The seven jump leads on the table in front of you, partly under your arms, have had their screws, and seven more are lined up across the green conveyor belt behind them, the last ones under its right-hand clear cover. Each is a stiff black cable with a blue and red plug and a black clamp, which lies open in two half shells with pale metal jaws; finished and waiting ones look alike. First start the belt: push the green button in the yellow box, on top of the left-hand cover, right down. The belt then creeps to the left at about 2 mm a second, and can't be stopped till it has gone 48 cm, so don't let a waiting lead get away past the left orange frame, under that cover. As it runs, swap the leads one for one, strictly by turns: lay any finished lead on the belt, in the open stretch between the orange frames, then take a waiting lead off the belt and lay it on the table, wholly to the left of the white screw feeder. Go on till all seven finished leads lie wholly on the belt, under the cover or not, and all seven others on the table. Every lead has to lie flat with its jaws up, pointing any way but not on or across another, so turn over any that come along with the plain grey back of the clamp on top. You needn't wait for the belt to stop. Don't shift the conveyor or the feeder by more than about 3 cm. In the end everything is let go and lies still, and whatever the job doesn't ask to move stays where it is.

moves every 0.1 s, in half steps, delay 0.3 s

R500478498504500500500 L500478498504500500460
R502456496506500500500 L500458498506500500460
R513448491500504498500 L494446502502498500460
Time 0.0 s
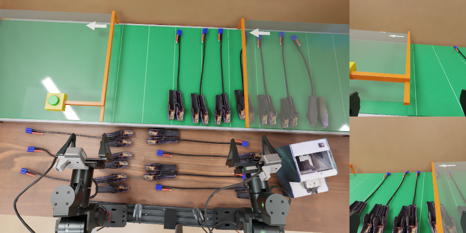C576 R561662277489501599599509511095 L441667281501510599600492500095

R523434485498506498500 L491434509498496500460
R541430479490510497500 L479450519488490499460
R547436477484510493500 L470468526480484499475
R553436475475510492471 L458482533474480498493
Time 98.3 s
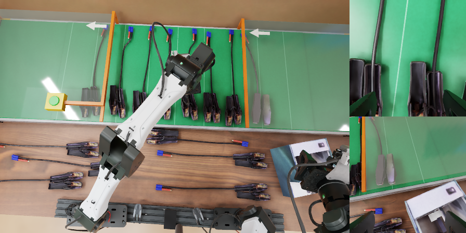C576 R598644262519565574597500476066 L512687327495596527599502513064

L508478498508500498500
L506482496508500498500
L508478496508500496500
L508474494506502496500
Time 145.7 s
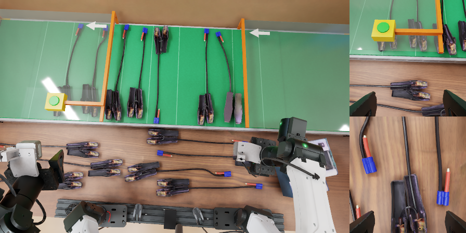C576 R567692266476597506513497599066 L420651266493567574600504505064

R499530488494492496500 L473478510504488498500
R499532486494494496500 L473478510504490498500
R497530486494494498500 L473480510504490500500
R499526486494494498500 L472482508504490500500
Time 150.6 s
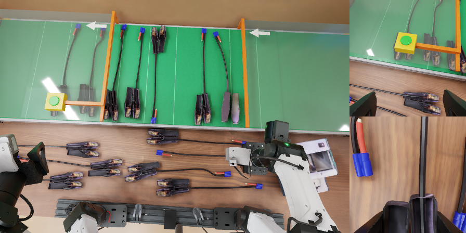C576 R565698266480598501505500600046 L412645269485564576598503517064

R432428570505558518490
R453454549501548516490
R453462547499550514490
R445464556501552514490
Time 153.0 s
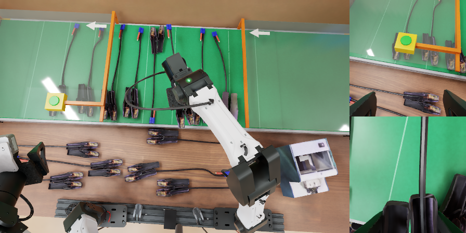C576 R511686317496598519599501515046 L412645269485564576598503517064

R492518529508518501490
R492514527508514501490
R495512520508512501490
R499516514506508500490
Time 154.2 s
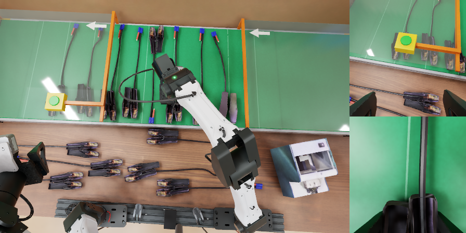C576 R506699321498598519600502501046 L412645269485564576598503517064

R504504506
R504504506
R504504506
R504504506
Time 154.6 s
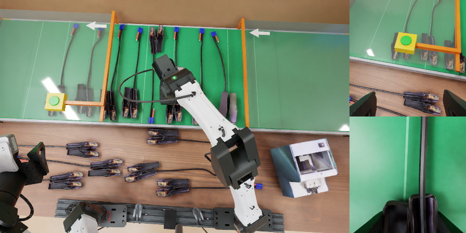C576 R506700321498598519600502501046 L412645269485564576598503517064

R502502504
hold
hold
hold
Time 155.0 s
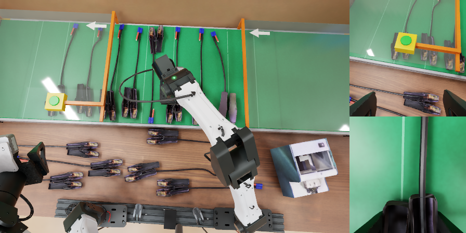C576 R507700322499598519600501499046 L412645269485564576598503517064

hold
R498494504502500502518
R496490506504498502518
R495472510506498504513
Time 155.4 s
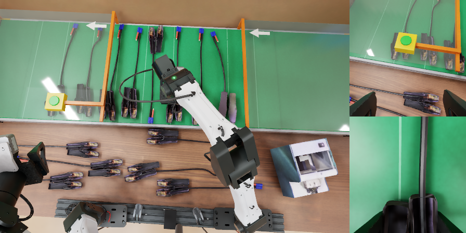C576 R507700322500598520600501499046 L412645269485564576598503517064

R493456510508500505500
R493428510508500505500
R495400510510500507500
R507388510514498507500
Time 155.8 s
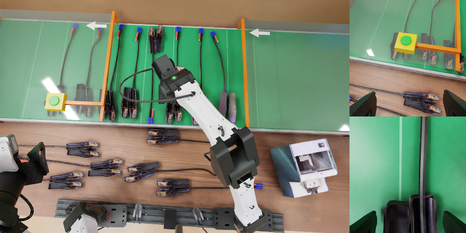C576 R507700322499598521600501499062 L412645269485564576598503517064

R524392502512500505500
R552406499514500503500
R570422504520498503500
R590442500518498499500
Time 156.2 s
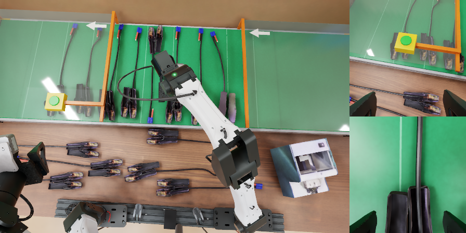C576 R508693321500598519600500499062 L412645269485564576598503517064

R578462497512498497500
R562476496510496497500
R550480495510494499500
R548478495510494499500
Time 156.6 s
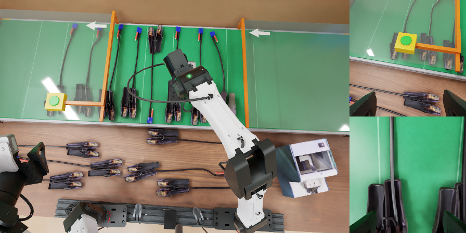C576 R518688321500597525600500497062 L412645269485564576598503517064

R540470499510496499500
R526474500510496499500
R516478501508496501500
R514482499508496501500
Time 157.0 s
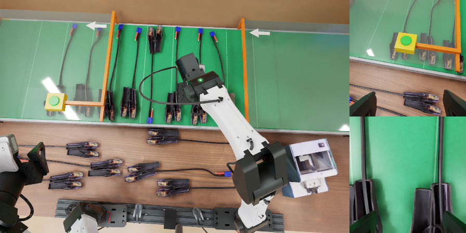C576 R524690320501596527600499498062 L412645269485564576598503517064

R512482501506496502500
R512480501506498502500
R512480503506498502500
R512484501506498502500
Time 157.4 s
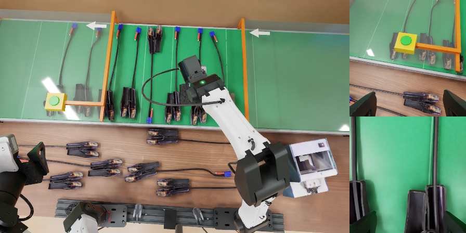C576 R525693320502596527600499499062 L412645269485564576598503517064

R512482501506498502500
R512478501506498502500
R512474501506498502500
R512472503506498502500
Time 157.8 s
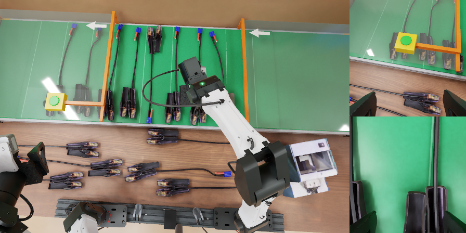C576 R525694320501596528600499499062 L412645269485564576598503517064

R512470503506498502500
R510470503506498502500
R508472503506498502500
R504478502
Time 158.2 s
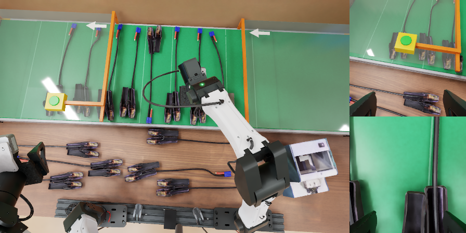C576 R525695320501596528600499499062 L412645269485564576598503517064

R502490500
hold
R500504498
hold
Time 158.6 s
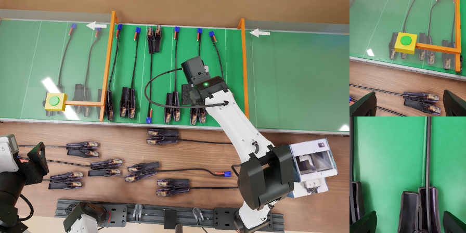C576 R526691321500595531600499500062 L412645269485564576598503517064

hold
R504518500
R506530500
R506530500
R504528500
R502528502
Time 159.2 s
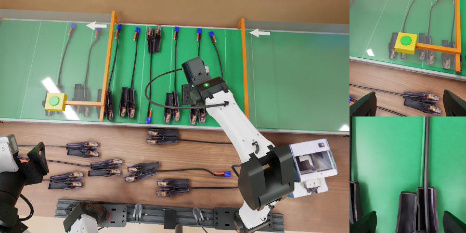C576 R527693321501595531600499500062 L412645269485564576598503517064

R502530500
R502528500
R500530500
R498532500
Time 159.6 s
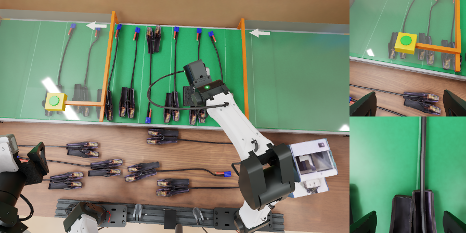C576 R528695321501595532600500500062 L412645269485564576598503517064

R498534498
R498534496494500500500
R498534496494500500500
R498532496494502500500
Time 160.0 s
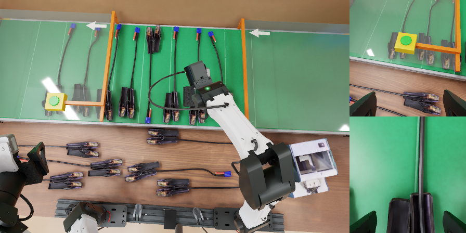C576 R528697321500594533600500500062 L412645269485564576598503517064

R498530496494502498500
R498528496494500498500
R498528498494500500500
R498528498494502498500
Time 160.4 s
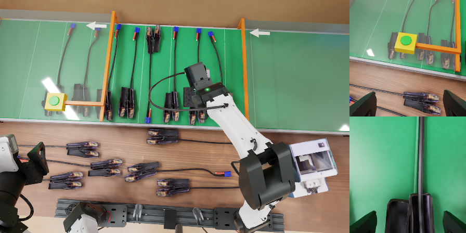C576 R528697321500594533600500500062 L412645269485564576598503517064

R498526496492500499500
R498520496
R498506500
R496496502
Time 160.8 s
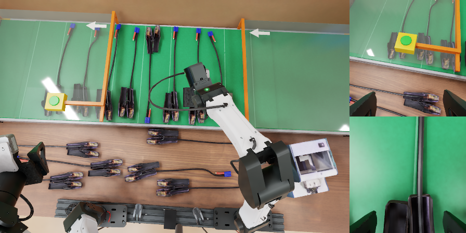C576 R528700321501595532600499500062 L412645269485564576598503517064

R496496502
R496496502
R498496502
R498496504
R498496504
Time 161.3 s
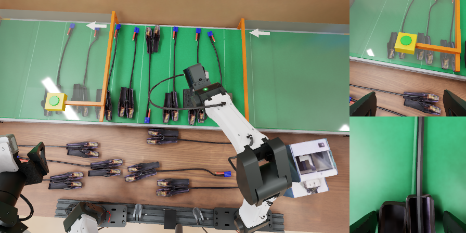C576 R528701320501595530600499500062 L412645269485564576598503517064

R498496506
R498496504
R498496504
R498496502
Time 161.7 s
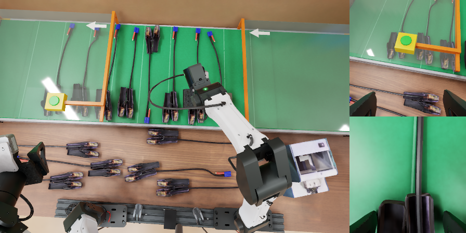C576 R528701320501596530600499500062 L412645269485564576598503517064

hold
hold
hold
R498500500502502500467
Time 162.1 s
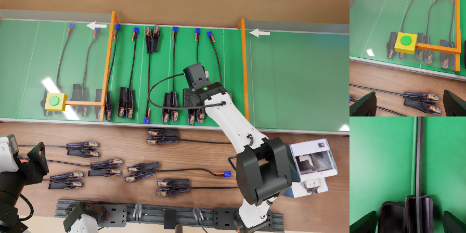C576 R528701321501595530600499500062 L412645269485564576598503517064

R498500500502500500467
R498488504504502502483
R497478510506500502484
R497460514510500503484
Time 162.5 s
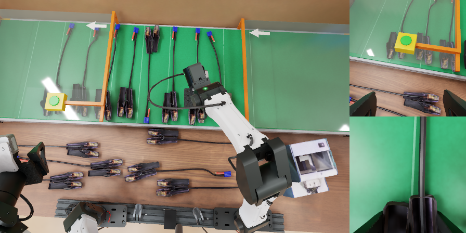C576 R528701321500595530600500500046 L412645269485564576598503517064

R495440520514500505490
R497422516512500503490
R497406512512500503490
R490388503514494503490
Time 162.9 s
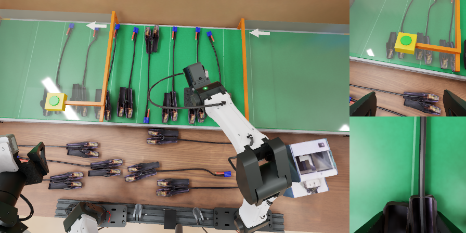C576 R527699321500595530600500500046 L412645269485564576598503517064

R483374491516486503490
R468390474516472503490
R453416461516458503490
R441444450514448503490
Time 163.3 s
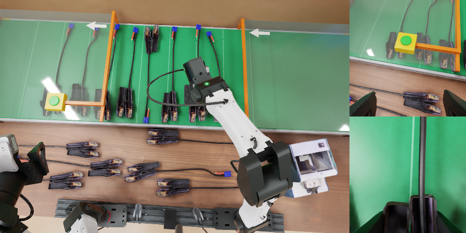C576 R528691320501596529600499500046 L412645269485564576598503517064

R440468442512444501490
R442480442510444501490
R442480442510442501490
R440474440510442503490
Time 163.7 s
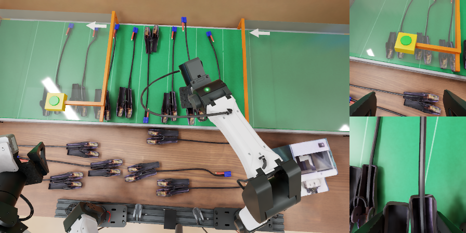C576 R520683316492593535598500521046 L412645269485564576598503517064

R438468440512442505490
R434454442514442507490
R432444442515442509490
R428430444517442511490
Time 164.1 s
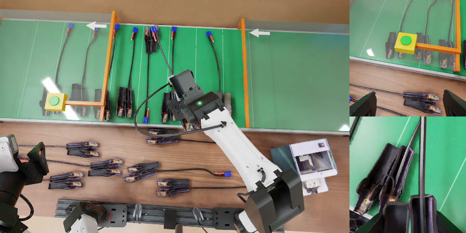C576 R511682308483593534589500546046 L412645269485564576598503517064

R424420443517440511490
R422410441515440511490
R420396441517440515490
R416388441517442517490
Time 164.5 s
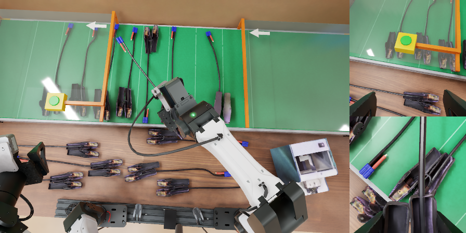C576 R500677301472591531574500568046 L412645269485564576598503517064

R418390435515442517490
R416402439511444515490
R418420443509448513490
R427444454507456510490
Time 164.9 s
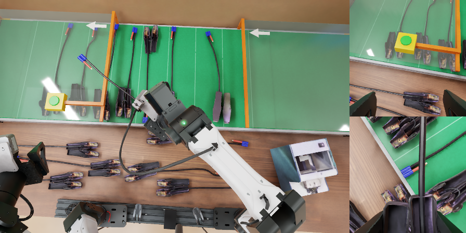C576 R488666292461589524552500585046 L412645269485564576598503517064

R425480457502460504490
R421498457500460500490
R415500457500462498490
R417514461500466498490
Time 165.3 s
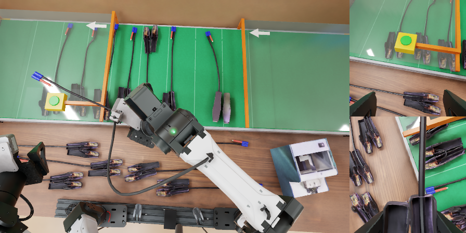C576 R476656285453587517533499594046 L412645269485564576598503517064

R420526471502470498490
R426538475500474494490
R449528479500480496490
R459536487500484496490
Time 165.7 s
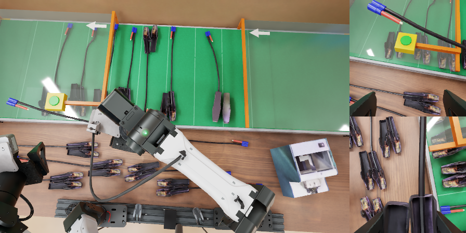C576 R462660280454589509517499598046 L412645269485564576598503517064

R464544494502486496490
R460558499502486494490
R466550496502488494490
R472552502504490494490
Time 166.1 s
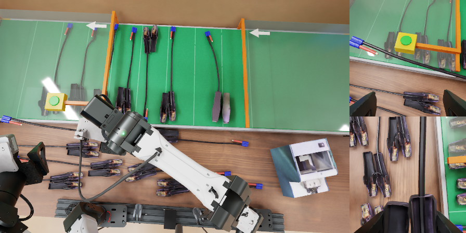C576 R455668279458591504510501599046 L412645269485564576598503517064

R475552510506492496490
R475562514506492496490
R482548507504494496490
R486554505504494494490
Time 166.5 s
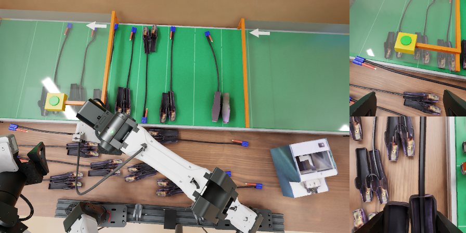C576 R451680279463593501507501600046 L412645269485564576598503517064

R484558507504494496490
R484574507504494494490
R492566501501494492490
R498562496499494492490
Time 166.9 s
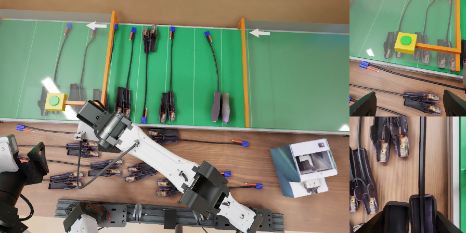C576 R449689282466594502507500600046 L412645269485564576598503517064

R498554494500494496490
R499554492500494496490
R505556488498494494490
R507554488498494494490
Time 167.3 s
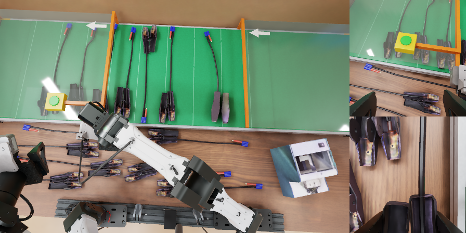C576 R447698284467594503507499600046 L412645269485564576598503517064

R505546488498494494490
R505538488500494494490
R505536488500494496490
R505534488500494496490
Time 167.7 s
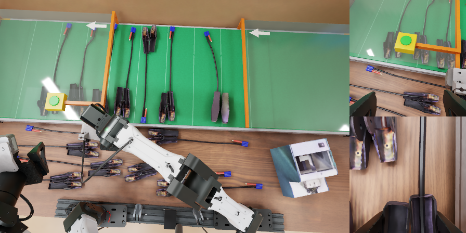C576 R447704284468595503507499600046 L412645269485564576598503517064

R507534486498494496490
R507534486498494496490
R507530486498494496490
R507526486498494496490
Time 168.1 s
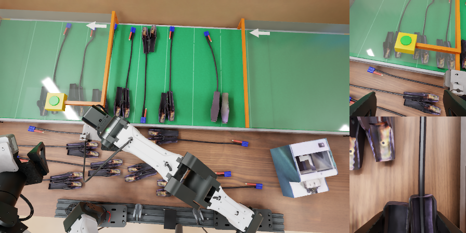C576 R447706284468595503507499600046 L412645269485564576598503517064

R505522486498494496490
R505520486498494496490
R505520486498494496490
R505518486498494496490
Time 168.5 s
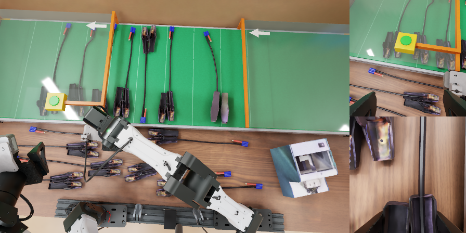C576 R447708284468595503507499600046 L412645269485564576598503517064

R505516488
R501510490
R500504494
hold
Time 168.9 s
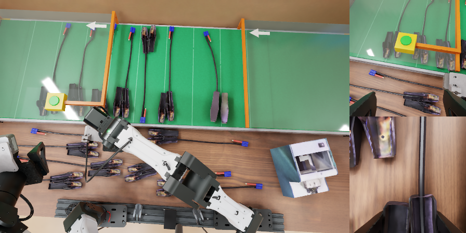C576 R448710283470595502505499600046 L412645269485564576598503517064

hold
hold
R496494500500500502518
R494488502502500504518
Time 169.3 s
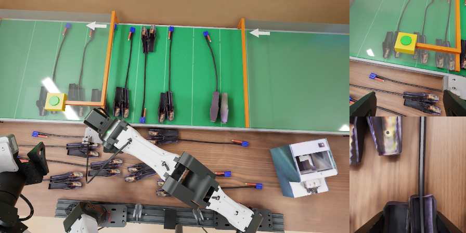C576 R448710282470596502504499600046 L412645269485564576598503517064

R488470507502500506513
R486454507504500508500
R488424507505500510500
R487392511507502512500
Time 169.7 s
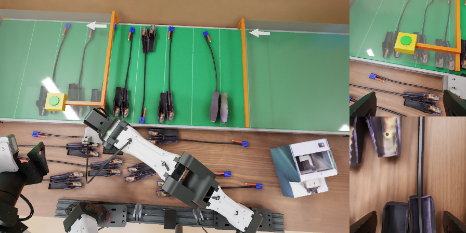C576 R447710283470595502504499600062 L412645269485564576598503517064

R510378507507502514463
R532368506507502514463
R560382504507502514482
R577406507505502514500
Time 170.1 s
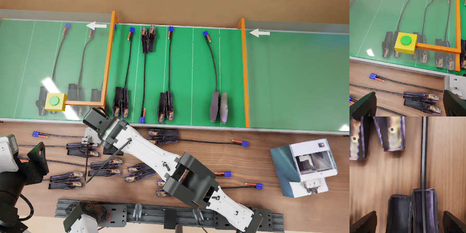C576 R449706282472596501504500600044 L412645269485564576598503517064

R589432514503502514500
R563450516503502510500
R561452512505500510500
R565454508505500512500
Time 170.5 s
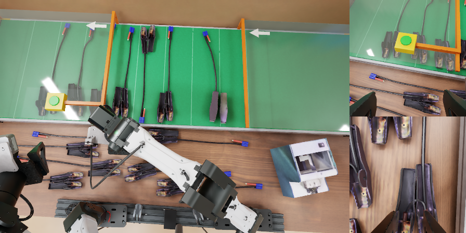C576 R459694281467594502504500600026 L412645269485564576598503517064

R585452507503500514500
R561450514505502514500
R561460512505500514500
R565472506505500514500
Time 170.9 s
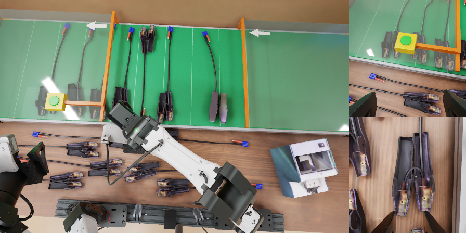C576 R470693281466594501505501600026 L412645269485564576598503517064

R584480505503500512500
R563472508505500510500
R561476508507498512500
R565484506507498512500
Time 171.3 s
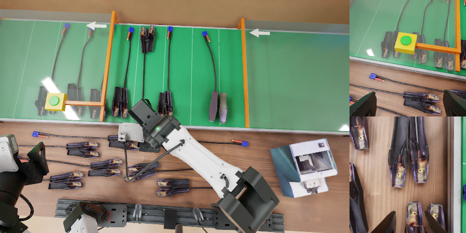C576 R482693282462593501506501600026 L412645269485564576598503517064

R582490505503500512500
R561484506505500512500
R559482506505498512500
R566482504507498514500
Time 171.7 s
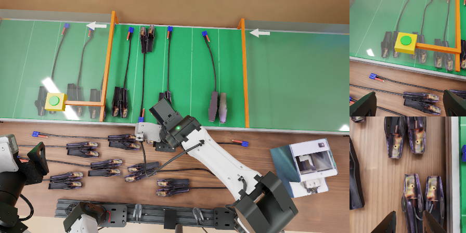C576 R493694282460592501506502600026 L412645269485564576598503517064

R579486507507498514500
R561482506507498512500
R546484505507496512500
R542486503507496512500
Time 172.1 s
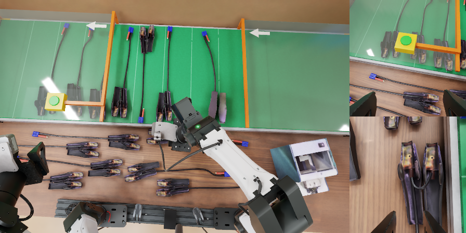C576 R505696282457590501508502600026 L412645269485564576598503517064

R542486503507498510500
R534484506507498510500
R520488505506498508500
R510494503506498508500
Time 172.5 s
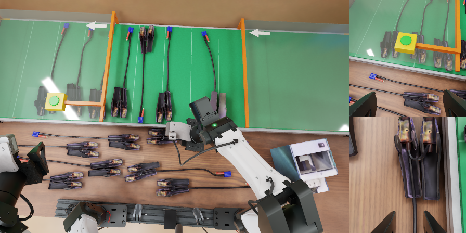C576 R513698283454589501507503600026 L412645269485564576598503517064

R504498504506500506500
R506500504504502504500
R506500504
R508504503
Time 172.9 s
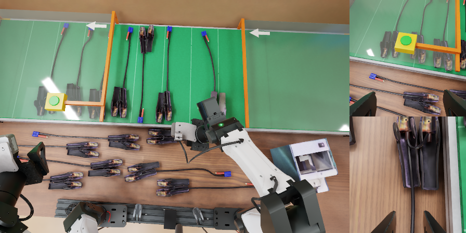C576 R515699283452588502505501600026 L412645269485564576598503517064

R506506502
R508504501
R508502501
R506500502
